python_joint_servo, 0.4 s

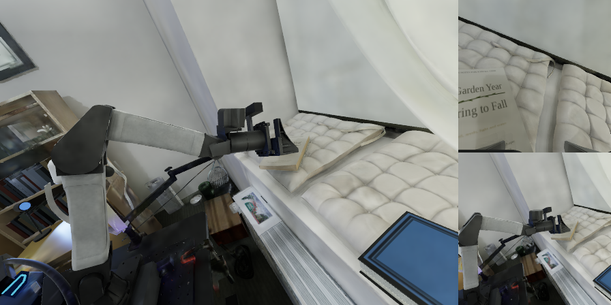R joints 21 121 78 20 7 -17, 554 175 153, 89 22 -40, 35 -88 31, 74. Camera 392 -276 446, -1 90 -43, 91 -17 -37
arm.servo_j([0.361, 2.114, 1.358, 0.343, 0.114, -0.297])
arm.gripper.move(0.074)

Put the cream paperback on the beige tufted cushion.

arm.servo_j([0.429, 1.967, 1.061, 0.586, 0.149, -0.661])
